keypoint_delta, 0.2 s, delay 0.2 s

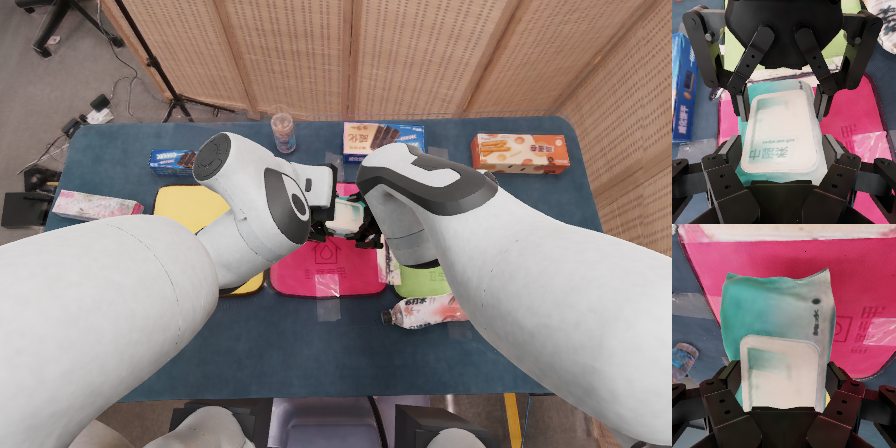R 40 719 275, -56 80 20, -7 19 -98, 70. L -3 686 273, 46 88 11, -7 16 -98, 70. Camera 838, 1 94 34, 100 -1 0

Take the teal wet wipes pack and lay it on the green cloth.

R503502498497509461504493539 L500490496498503487503496516
